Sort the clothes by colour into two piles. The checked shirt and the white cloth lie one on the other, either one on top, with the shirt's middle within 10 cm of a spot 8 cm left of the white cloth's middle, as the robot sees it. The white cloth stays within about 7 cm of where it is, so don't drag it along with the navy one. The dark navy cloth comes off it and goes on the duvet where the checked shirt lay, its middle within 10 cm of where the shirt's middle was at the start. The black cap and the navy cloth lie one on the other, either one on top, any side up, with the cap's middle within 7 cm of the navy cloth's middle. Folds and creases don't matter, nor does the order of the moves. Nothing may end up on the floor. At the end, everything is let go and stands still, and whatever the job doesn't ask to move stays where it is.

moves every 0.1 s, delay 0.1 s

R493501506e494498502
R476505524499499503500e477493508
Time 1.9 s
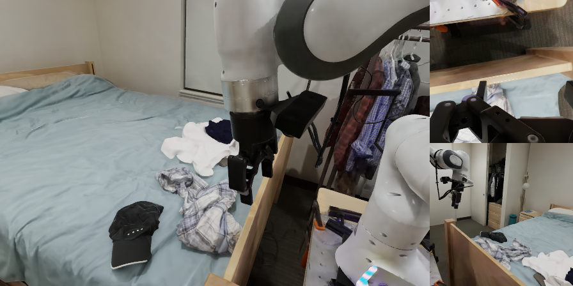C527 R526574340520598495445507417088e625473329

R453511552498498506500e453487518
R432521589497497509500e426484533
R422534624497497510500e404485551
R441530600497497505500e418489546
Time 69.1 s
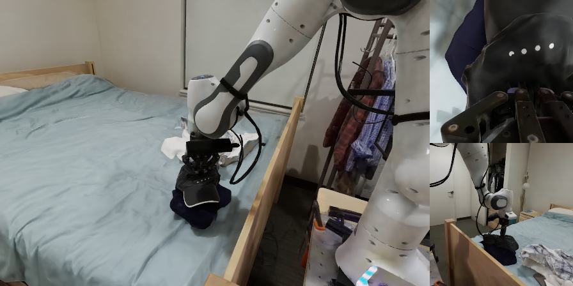C527 R494624418502600502403502475008e568481371

R504506495498498502491
R504506495498498501491
R504506496498498501491
R503504496498498502491
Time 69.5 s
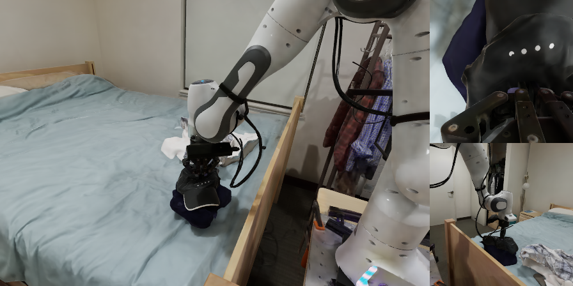C527 R494628418502600501403502475008e567483372

R503501496499498502540
R503499496499498502540
R503498496499498501540
R504499495498498501534
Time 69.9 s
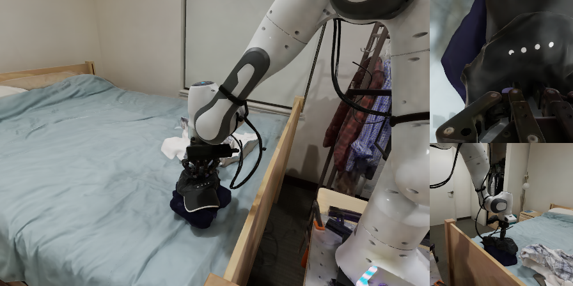C527 R494628418501600501403501475028e566483372

R504499495498498501525
R504499495498498501516
R503498496499499501507
R502497497
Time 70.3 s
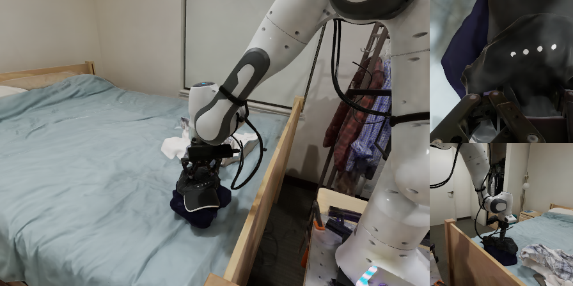C527 R495629417501600501404501474053e566483372

R502496497
R502496497
R502496498
R502496498
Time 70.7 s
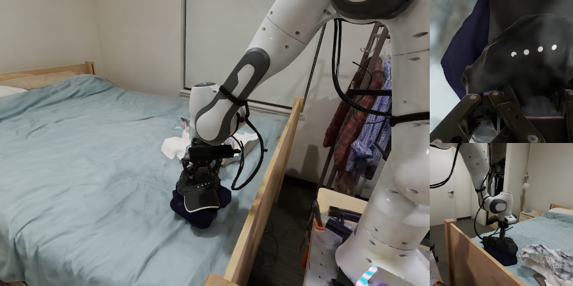C527 R495629417500600500404500474053e567483372

R501497499
R499497500
R499498500
hold
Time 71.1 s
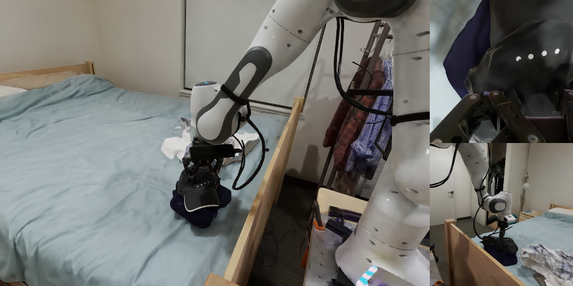C527 R495628417500600501404500474053e567482371

hold
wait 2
R499482500
R500463500
R500446500
